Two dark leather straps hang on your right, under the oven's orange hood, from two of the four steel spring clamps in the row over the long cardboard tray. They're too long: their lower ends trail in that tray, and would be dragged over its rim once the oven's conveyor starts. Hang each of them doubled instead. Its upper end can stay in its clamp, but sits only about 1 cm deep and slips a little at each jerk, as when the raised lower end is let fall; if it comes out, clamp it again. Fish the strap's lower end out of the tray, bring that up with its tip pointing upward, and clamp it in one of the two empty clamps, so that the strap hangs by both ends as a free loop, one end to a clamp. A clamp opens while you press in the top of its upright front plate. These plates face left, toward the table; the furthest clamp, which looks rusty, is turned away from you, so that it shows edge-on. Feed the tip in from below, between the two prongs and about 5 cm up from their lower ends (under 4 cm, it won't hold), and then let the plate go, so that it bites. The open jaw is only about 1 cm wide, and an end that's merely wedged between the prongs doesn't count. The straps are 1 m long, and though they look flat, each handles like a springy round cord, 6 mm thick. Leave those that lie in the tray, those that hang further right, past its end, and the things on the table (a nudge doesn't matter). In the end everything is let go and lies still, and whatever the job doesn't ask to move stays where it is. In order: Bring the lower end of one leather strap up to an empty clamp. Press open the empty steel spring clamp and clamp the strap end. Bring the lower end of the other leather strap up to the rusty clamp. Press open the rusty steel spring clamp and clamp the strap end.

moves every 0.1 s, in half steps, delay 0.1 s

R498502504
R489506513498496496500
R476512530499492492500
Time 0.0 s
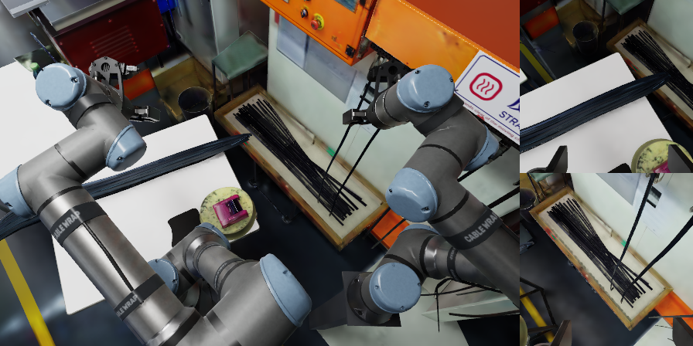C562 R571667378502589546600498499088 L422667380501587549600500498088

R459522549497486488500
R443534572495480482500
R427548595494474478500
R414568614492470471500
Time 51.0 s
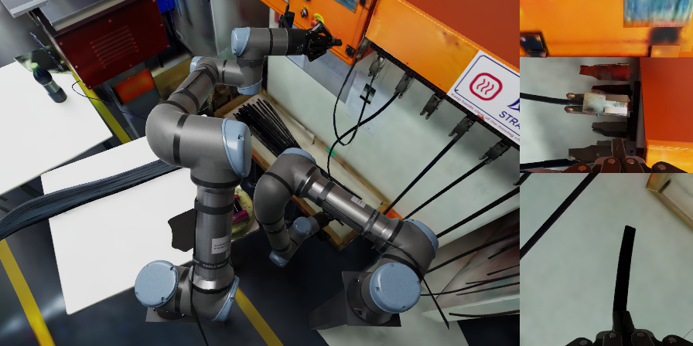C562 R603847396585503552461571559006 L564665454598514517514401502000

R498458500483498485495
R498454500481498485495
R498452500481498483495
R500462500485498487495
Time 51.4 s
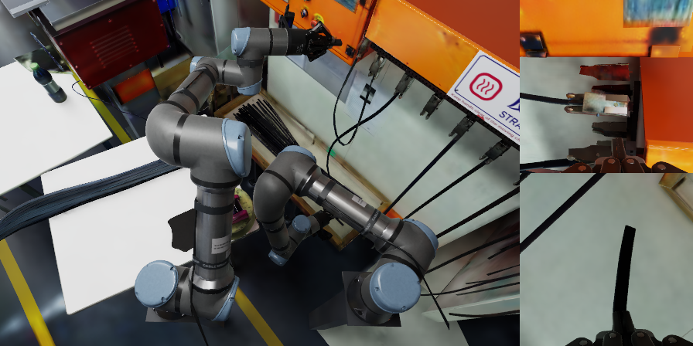C562 R603842396585502553465577554006 L564665454598514517514401502000

R498462502485498485495
R498462502485498485495
R498458502483498485495
R498454502481498483495
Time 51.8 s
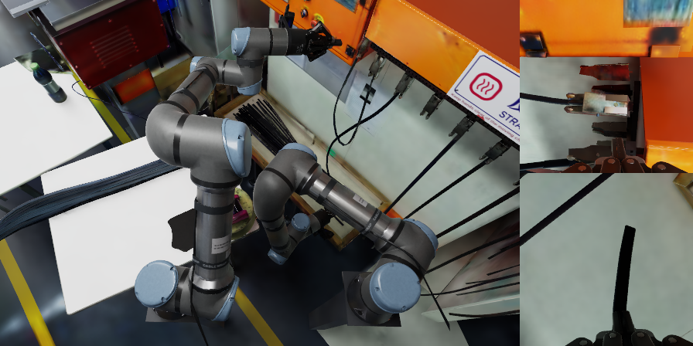C562 R602837396585500553470583548006 L564665454598514517514401502000

R498452502481500483495
R498462502485500487495
R498462502485500487495
R498460502485500487495
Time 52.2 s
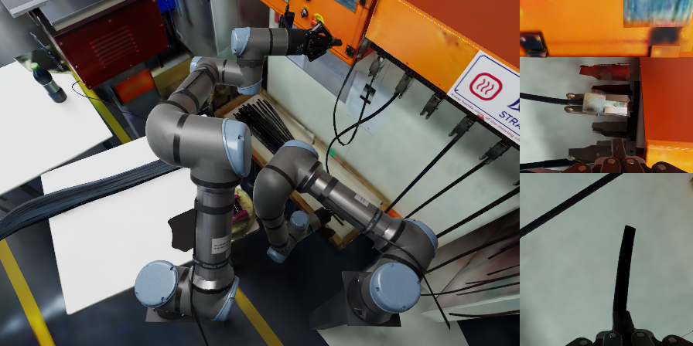C562 R602831396584498554475588541006 L564665454598514517514401502000

R498456502483500485495
R498454502483500483495
R498452502481500483495
R498460502485500485495
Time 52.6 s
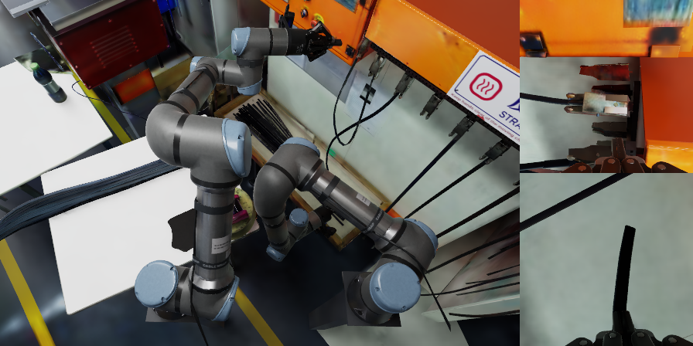C562 R602827397584497554480591536006 L564665454598514517514401502000

R498460502485500485495
R498460502485500485495
R498458502483500485495
R498454502481500485495
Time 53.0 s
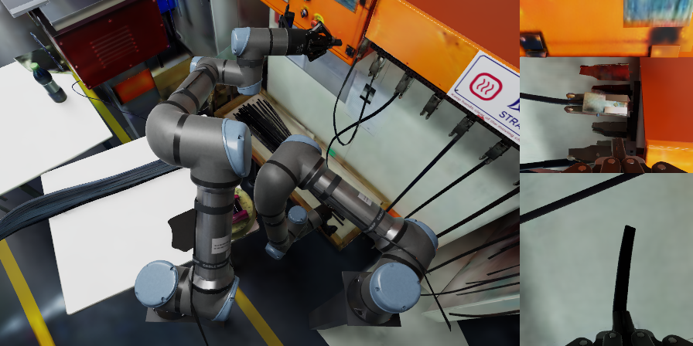C562 R602821397584495554486594530006 L564665454598514517514401502000

R498452502481500483495
R498460502485500485495
R498460502485500485495
R498460502485500485495
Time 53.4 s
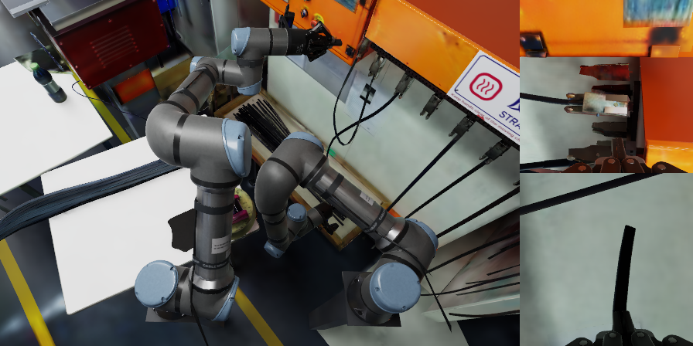C562 R601815397583493555493597522006 L564665454598514517514401502000

R498456502483500485495
R498454502481500485495
R500452502481500483495
R500460502485502485495
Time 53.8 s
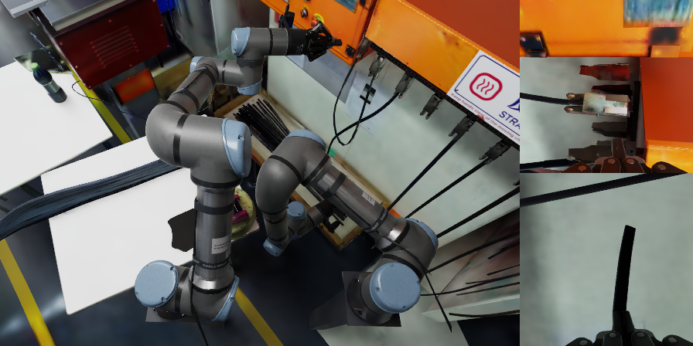C562 R601810397583492555499599515006 L564665454598514517514401502000

R500460502485502485495
R500460502485502485495
R502456502483502485495
R502454502483502483495
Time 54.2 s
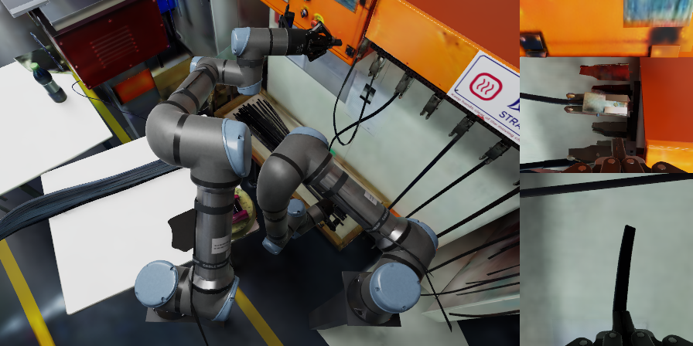C562 R601806398583490555505599510006 L564665454598514517514401502000

R502452502481502483495
R502460502485502485495
R502460502485502485495
R502460502485502485495
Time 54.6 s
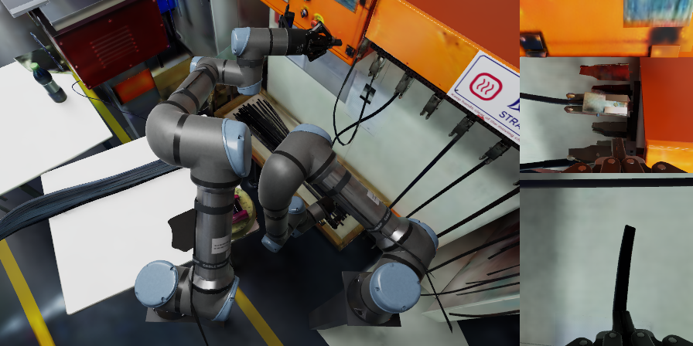C562 R601800398582489556512599503006 L564665454598514517514401502000

R502456502483504485495
R502454502483504485495
R502452502481504483495
R502460500485502487495
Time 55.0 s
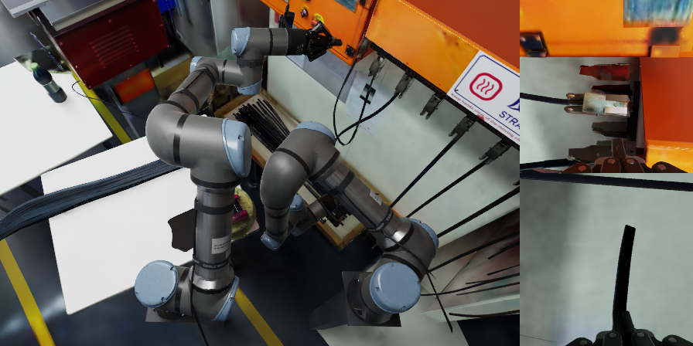C562 R601794398582487555519598495006 L564665454598514516514401502000

R504460500485504485495
R504460500485504485495
R504458500483504485495
R506454500483504483495
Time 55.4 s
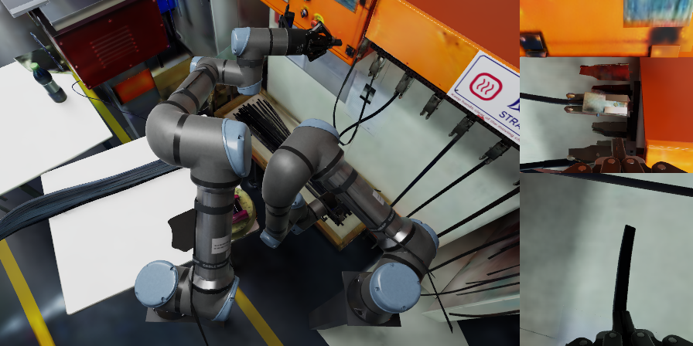C562 R601790398582486555524597490006 L564665454598514517514401502000

R506452500481504483495
R504460500485504485495
R504460500485504485495
R506460500485504485495
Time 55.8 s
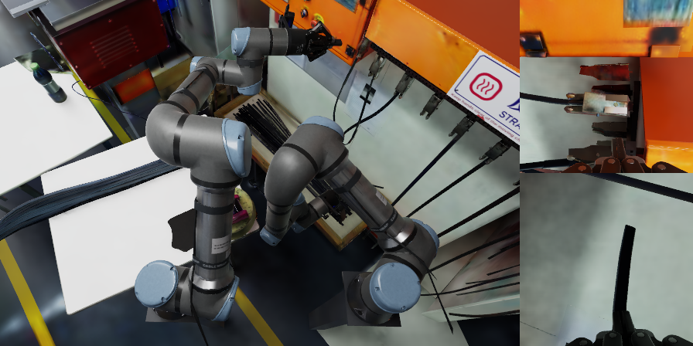C562 R602784398582484555530594482006 L564665454598514517514401502000

R506458500483504485495
R508454501483504483495
R508452501481504483495
R506462500485504485495
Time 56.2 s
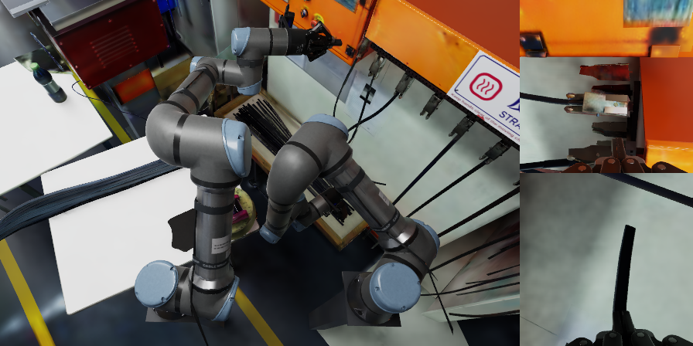C562 R602778398581482555536590475006 L564665454598514517514401502000

R506462500485504485495
R506462500485506485495
R508458501483506485495
R508454499483506483495
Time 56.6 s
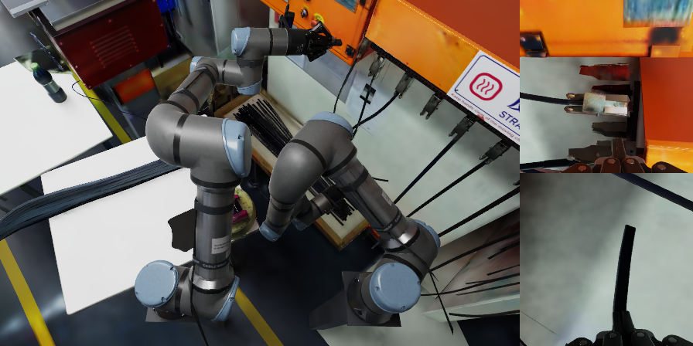C562 R603774398581481555541586469006 L564665454598514517514401502000

R508452499481506483495
R506464498487504487495
R508464499485506485495
R508462499485506485495
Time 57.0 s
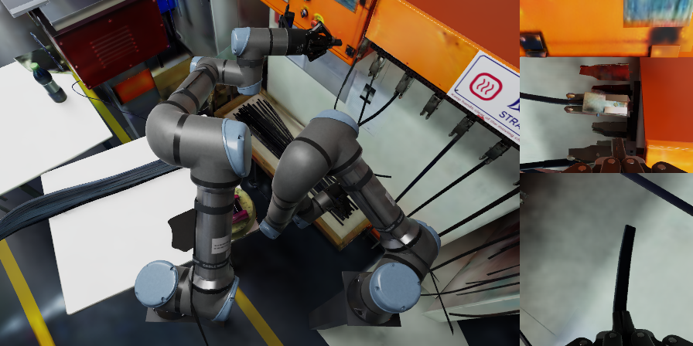C562 R604769398581480555546581463006 L564665454598514516514401502000

R510458499483506483495
R510454499483506483495
R510454499483506483495
R512452499481506483495
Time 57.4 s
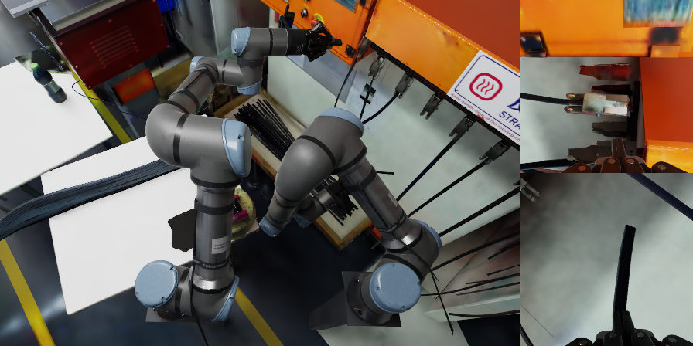C562 R605764398581478554550575457006 L564665454598514516514401502000

R512452499481508483495
R512452499481508481495
R512452499481508481495
R512454499481508481495
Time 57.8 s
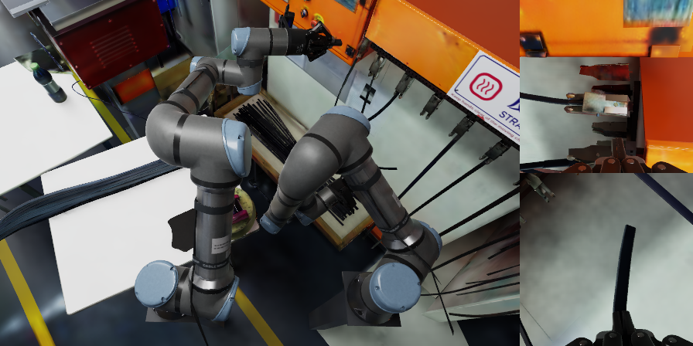C562 R606758398581476554554568450006 L564665454598514517514401502000

R512454499481508481495
R514454499481508481495
R514452499481508481495
R514452499481508481495
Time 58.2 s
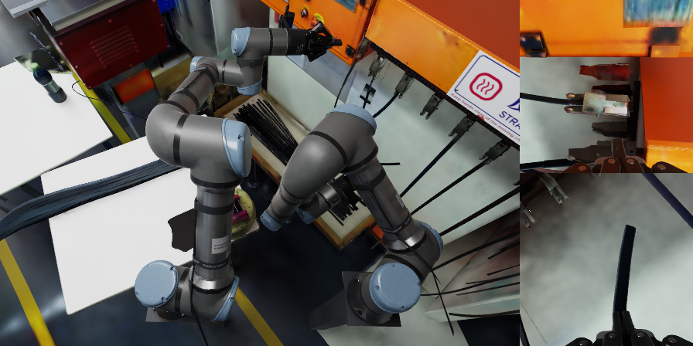C562 R607752398580474554557559443006 L564665454598514517514401502000

R514456497481508483495
R514456497481508483495
R514456497481508483495
R514454497481508481495
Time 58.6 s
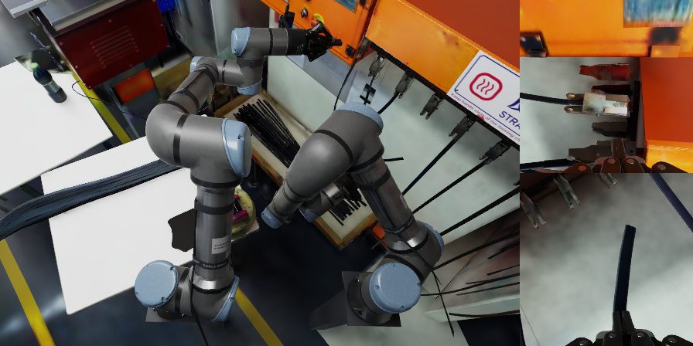C562 R609746398580472553560549436006 L564665454598514517514401502000

R514454497481510481495
R514458499483508483495
R514458499481508483495
R516456499481508483495
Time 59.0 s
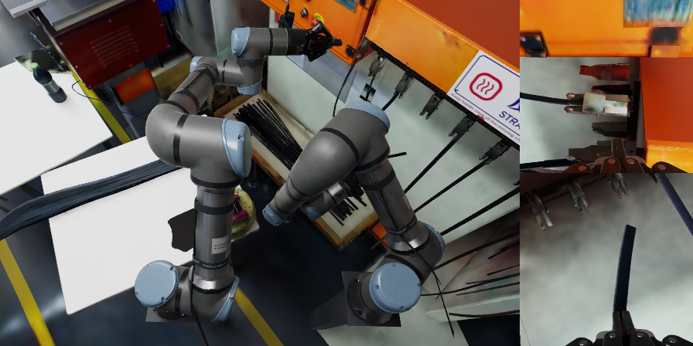C562 R611741397580470553561540431006 L564665454598514517514401502000

R516456497479510481495
R516454497479510481495
R514460497483508483495
R514460499483510483495
